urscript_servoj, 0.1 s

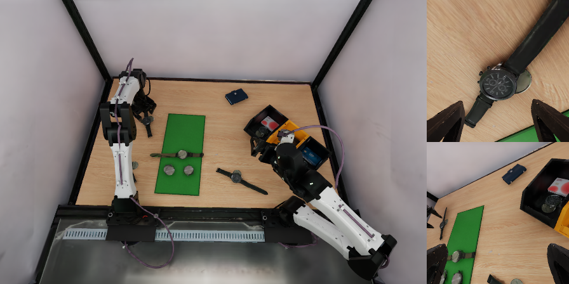R joints 39 34 35 -29 18 42, 226 -186 228, 85 29 -44, 5 -87 -49, 93. L joints 3 138 122 -75 0 -48, 462 322 51, -2 0 -100, 77 -64 -2, 63. Camera -203 19 972, 50 -2 -87, 1 -100 3
servoj([0.6832, 0.5875, 0.6064, -0.5075, 0.3144, 0.7416]) # right
rq_move(0) # right
servoj([0.0487, 2.4141, 2.1272, -1.3130, 0.0075, -0.8408]) # left
rq_move(83) # left

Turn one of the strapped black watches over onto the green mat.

servoj([0.0516, 2.4204, 2.0999, -1.2830, 0.0090, -0.8368]) # left
rq_move(85) # left
